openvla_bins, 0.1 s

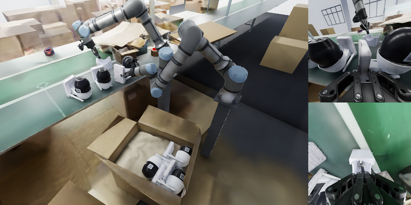R -504 -414 1448, 33 64 70, -29 -63 72, 0. L -255 -226 1286, -78 4 62, 54 -46 71, 25. Camera 756, 0 -75 -66

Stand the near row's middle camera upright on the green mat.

134 127 125 131 134 135 1 128 128 128 128 128 128 0
